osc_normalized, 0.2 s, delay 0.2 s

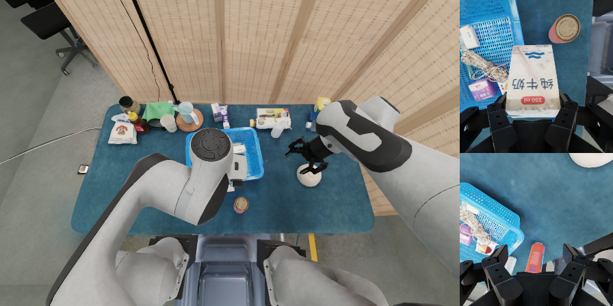R 375 -244 222, -20 43 -88, -69 -70 -19, 76. L 281 57 267, 5 6 -100, -100 -4 -5, 60. Camera 134 -1 871, 38 2 -92, 6 -100 1

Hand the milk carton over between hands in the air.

[-0.025, 0.174, 0.064, 0.163, 0.128, -0.191, -0.92, 0.106, 0.003, -0.005, -0.088, 0.011, 0.004, 0.53]
